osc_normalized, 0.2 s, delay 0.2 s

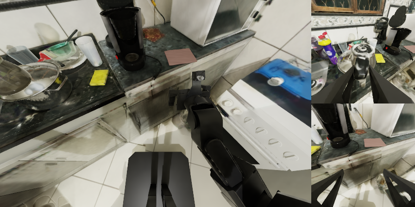R 471 -86 269, 93 13 -34, 14 -99 0, 99. L 363 507 409, 97 8 -25, 8 -100 0, 34. Base. Camera 217 24 579, 51 0 -86, 0 -100 0

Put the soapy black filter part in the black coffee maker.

[0.000, 0.000, 0.000, 0.000, 0.000, 0.000, -1.00, 0.081, -0.113, -0.015, -0.012, -0.012, -0.088, 0.82, 0.000, 0.000, 0.000]
